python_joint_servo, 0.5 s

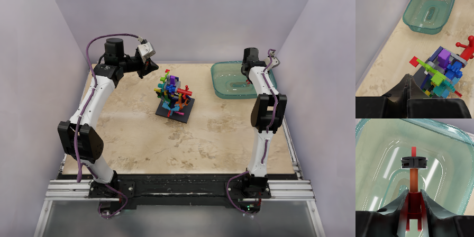R joints -2 131 117 -41 41 55, 556 -410 119, 41 -67 -63, -90 -40 -15, 20. L joints -11 99 98 -25 48 32, 448 103 318, 45 -84 -30, -89 -41 -19, 0. Camera -155 12 954, 48 0 -87, 0 -100 0
right.servo_j([-0.031, 2.287, 2.047, -0.710, 0.715, 0.956])
right.gripper.move(0.020)
left.servo_j([-0.196, 1.725, 1.711, -0.434, 0.832, 0.551])
left.gripper.move(0.000)

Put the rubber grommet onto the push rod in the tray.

right.servo_j([-0.063, 2.464, 2.143, -0.451, 0.625, 0.834])
right.gripper.move(0.000)
